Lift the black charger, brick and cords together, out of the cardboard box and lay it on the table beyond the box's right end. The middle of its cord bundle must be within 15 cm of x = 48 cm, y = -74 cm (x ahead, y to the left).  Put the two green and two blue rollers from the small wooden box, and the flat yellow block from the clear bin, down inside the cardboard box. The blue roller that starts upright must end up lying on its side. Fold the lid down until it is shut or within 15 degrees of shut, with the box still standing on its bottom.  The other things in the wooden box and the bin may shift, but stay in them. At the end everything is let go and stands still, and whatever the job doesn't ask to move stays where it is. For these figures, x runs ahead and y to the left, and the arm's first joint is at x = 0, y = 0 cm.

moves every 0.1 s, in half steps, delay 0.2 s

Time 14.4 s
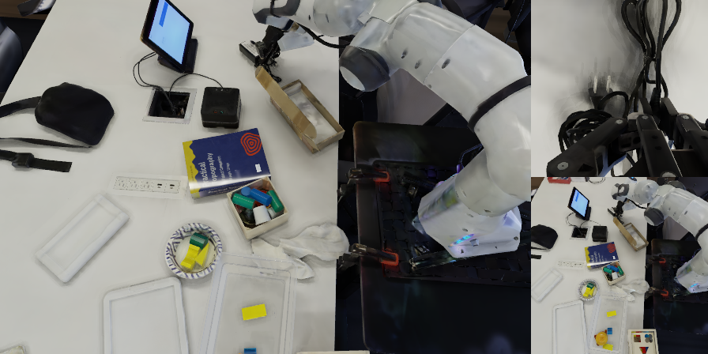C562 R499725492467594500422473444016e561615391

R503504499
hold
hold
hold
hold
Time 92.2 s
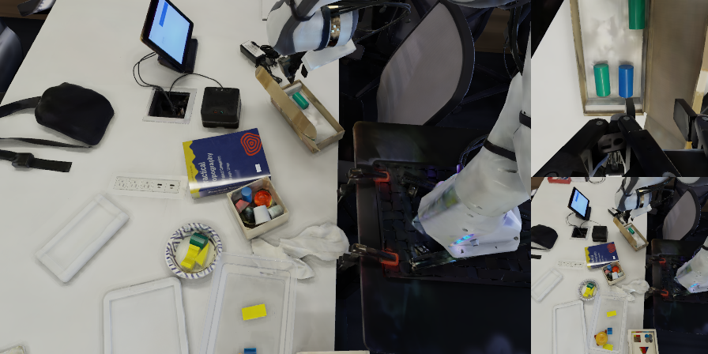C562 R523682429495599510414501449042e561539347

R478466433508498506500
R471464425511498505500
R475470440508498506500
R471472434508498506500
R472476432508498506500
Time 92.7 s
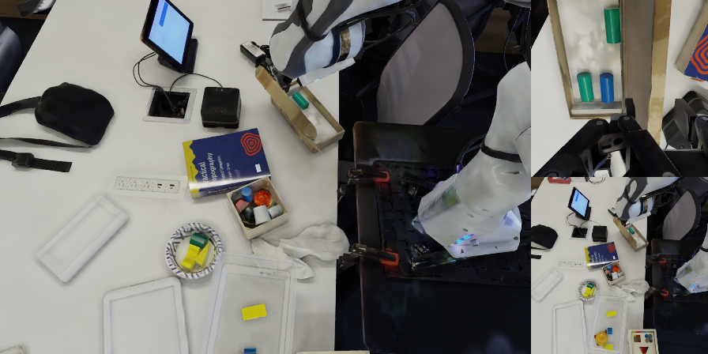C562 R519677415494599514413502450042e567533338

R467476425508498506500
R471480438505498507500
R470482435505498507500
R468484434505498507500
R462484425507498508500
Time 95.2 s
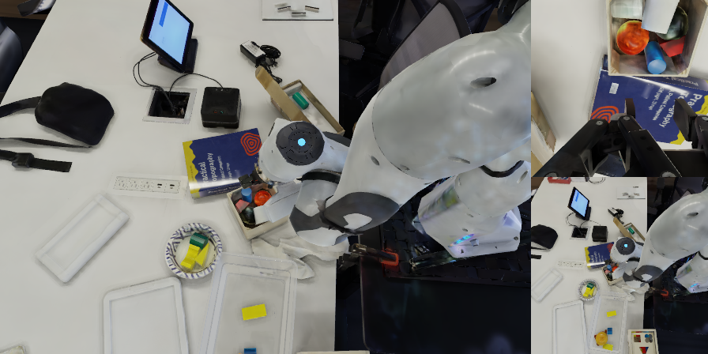C562 R499689351483593534412501453042e563541295

R468560488507500504500
R468552493504500505500
R470546498
R474542502
R477536506
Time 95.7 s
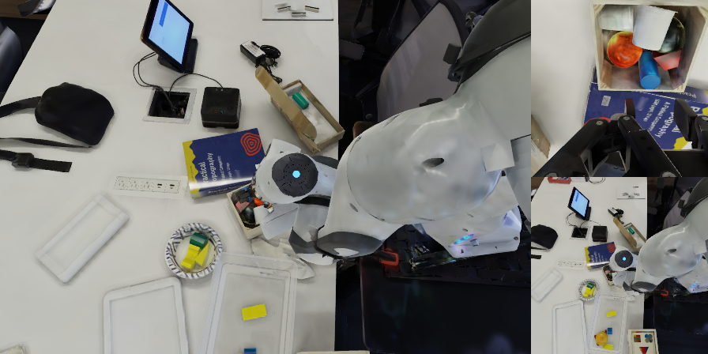C562 R496698348482591538412501453042e557550289

R477532506
R478530504
R479530502
R479528501
R482524500
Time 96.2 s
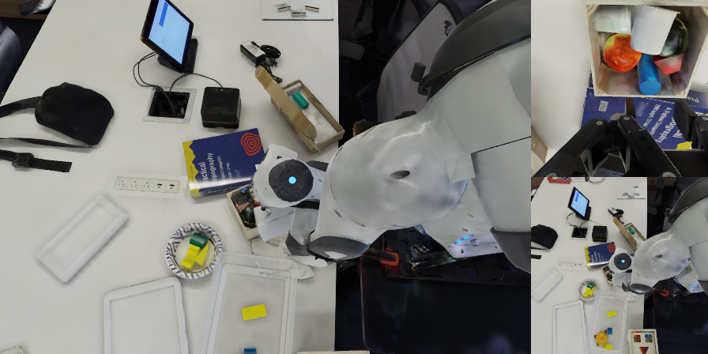C562 R495702349481590538411501454042e553554290

R483518498
R484516496
R484514496
R484512496
R487510498
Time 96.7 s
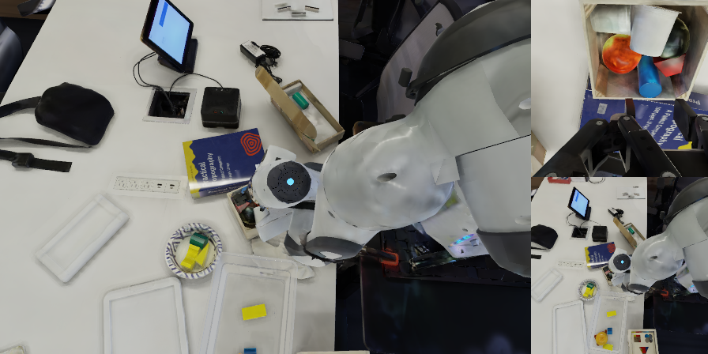C562 R494704350481590538411501454042e551556290

R491506500
R496504500
hold
hold
hold
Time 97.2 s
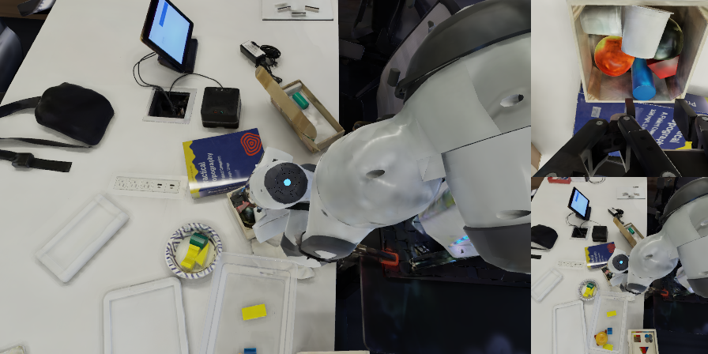C562 R493706349480591538411500454042e549557291

hold
hold
hold
hold
R495520509
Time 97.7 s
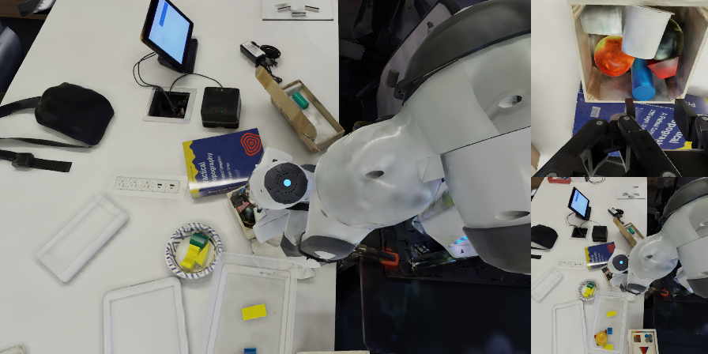C562 R493706349480591538412500453042e549557292

R491542518
R486560527
R485566533
R486554527
R486548520
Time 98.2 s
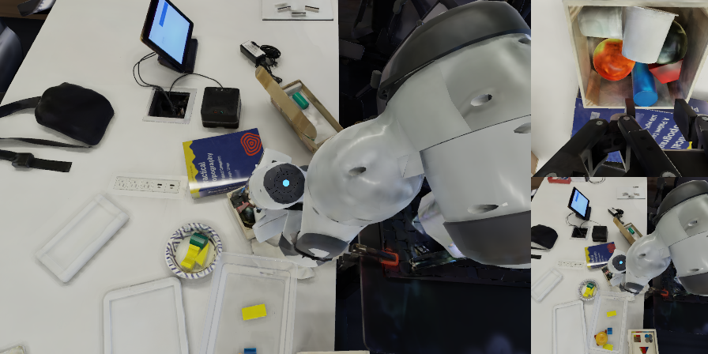C562 R492710351480591537411500454042e546560294

R486540513
R486536509
R489528508
R490524506
R490522506
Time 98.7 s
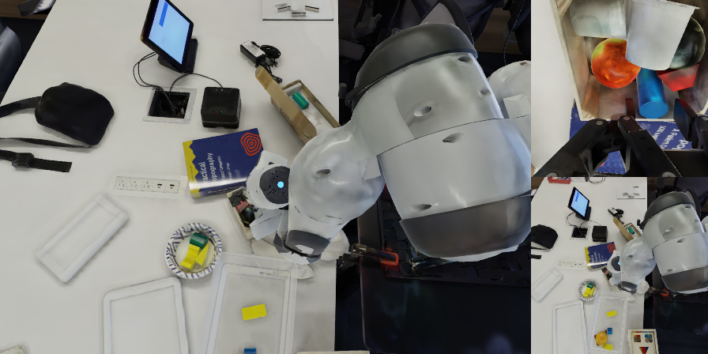C562 R491718355481590538411500454042e540567297

R492524507
R492524507
R492526507
R493520505
R494514504
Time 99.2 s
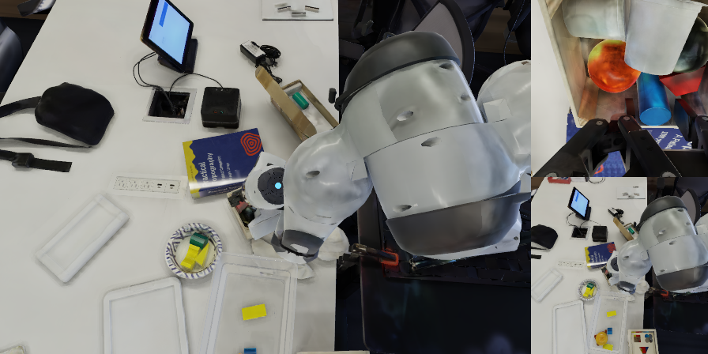C562 R490721356481590538411500455042e538570298

R496510500
R496508498
R498506499
hold
hold
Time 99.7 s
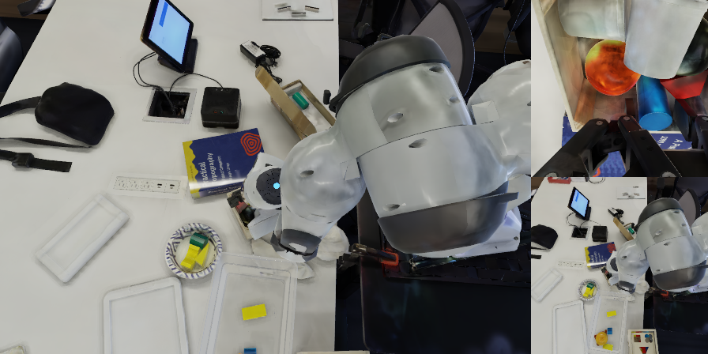C562 R489723356480590538412501453042e537572299

hold
hold
hold
hold
hold
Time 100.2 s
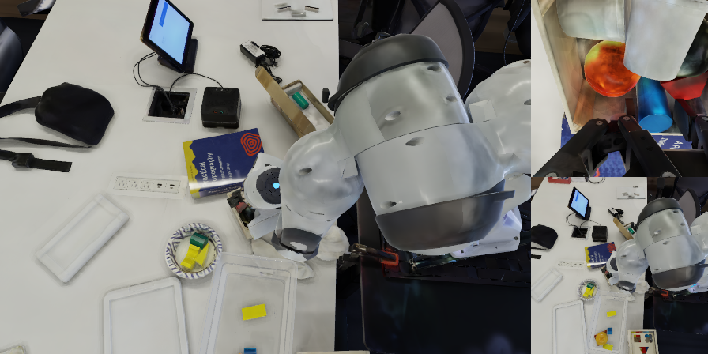C562 R489723356480591537412500453042e537572300

hold
R500498500500500500460
R500498500500500500460
R500498500500500500461
R500498500500500500470
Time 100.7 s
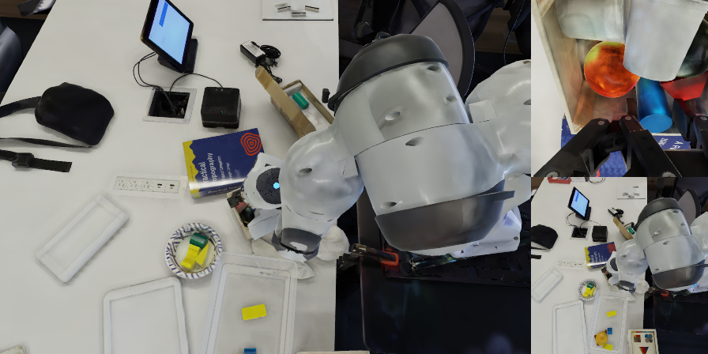C562 R489723356480591537412500453035e537572299

R500498500500500500471
R500498500500500500471
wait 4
R506484496
R513472493
R514448489
R517426489
R518410487
R522402484
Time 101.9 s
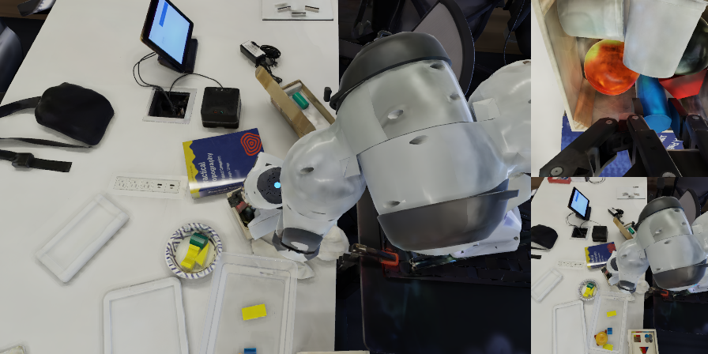C562 R489721356480590538412500453030e538570299

R527390482
R531382482498502495490
R548372498488502487490
R563366512478500482490
R585368537465500476490
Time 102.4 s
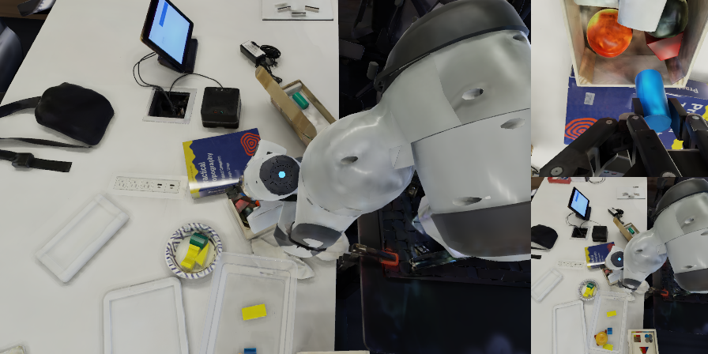C562 R488705356478589539412499453029e547558296

R596368554454500472490
R605374558447498468490
R606378552441496470490
R596400536443494475490
R583422518447494480490
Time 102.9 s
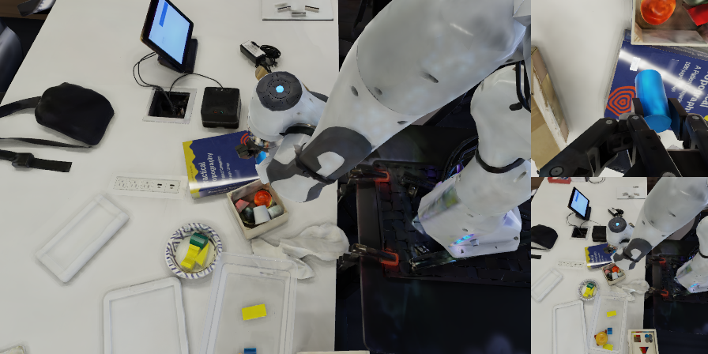C562 R500682370493596526411506455029e563536309

R571440511453492483490
R544458502464494486490
R540466518468494488490
R544470534469494486490
R551470549467494485490
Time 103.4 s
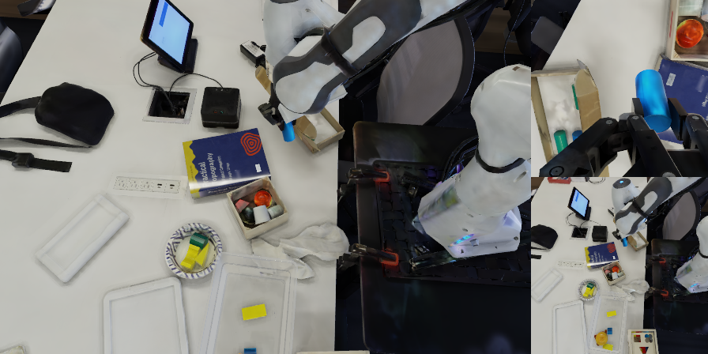C562 R515670379506600500412506453029e580525328

R535476538471496490490
R533486541471498492490
R534498542471496490490
R542506553469496486490
R533510546475496487490
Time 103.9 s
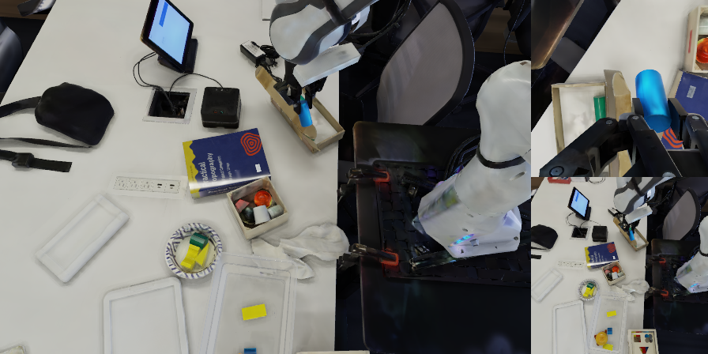C562 R525666389514598484413504451029e579526333

R531518549475496487490
R529528549475496487490
R533534555471496487490
R524530546476496490490
R518540548475496492490
